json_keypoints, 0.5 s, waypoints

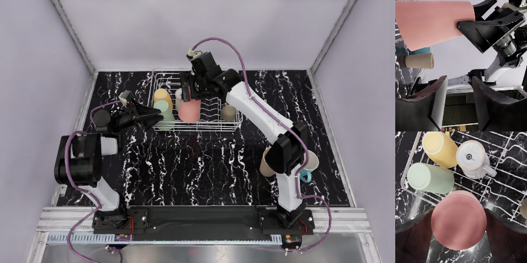R 403 41 238, 59 43 -69, 40 -89 -21, 68. L 324 163 225, 45 -89 9, 2 11 99, 37. Camera -174 12 952, 50 1 -86, 0 -100 -1
{"right": {"points": [332.3, -10.4, 319.9, 385.5, 79.9, 246.9, 420.4, 1.7, 228.1]}, "left": {"points": [270.6, 269.7, 213.8, 324.7, 166.1, 252.8, 323.6, 159.8, 196.3]}}

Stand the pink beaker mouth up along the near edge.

{"right": {"points": [299.7, -76.0, 330.9, 367.6, 15.8, 287.1, 377.9, -18.1, 256.9]}, "left": {"points": [269.6, 269.4, 213.6, 323.9, 165.8, 253.3, 323.5, 159.7, 195.6]}}
